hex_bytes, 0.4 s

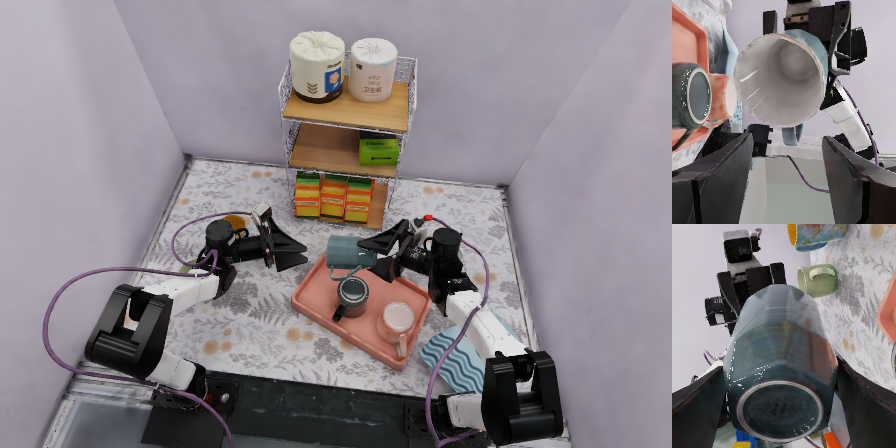R 92 742 424, -83 22 52, 17 97 -14, 76. L -62 748 426, 97 3 24, 3 -100 0, 51. Camera 968, 2 83 56, 100 -3 0

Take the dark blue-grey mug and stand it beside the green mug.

7EE7FF8268517F68015797F97F58077FE8048066D9
